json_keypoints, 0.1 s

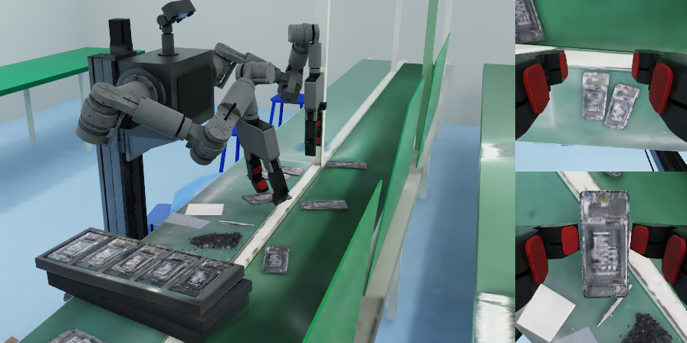R 342 42 62, 14 22 -97, 79 -61 -2, 54. L 387 442 120, 2 1 -100, 3 -100 -1, 106. Camera 943 -1739 836, -32 88 -34, 94 34 0
{"right": {"points": [325.5, 15.8, 177.7, 312.8, 64.5, 62.5, 371.4, 18.9, 60.8]}, "left": {"points": [385.5, 440.3, 240.2, 389.3, 378.8, 119.5, 385.5, 504.8, 121.0]}}

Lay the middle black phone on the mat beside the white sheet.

{"right": {"points": [302.0, 28.3, 176.7, 284.6, 72.3, 62.0, 342.7, 46.6, 60.9]}, "left": {"points": [385.5, 440.4, 240.3, 389.4, 378.8, 119.6, 385.5, 504.8, 121.0]}}
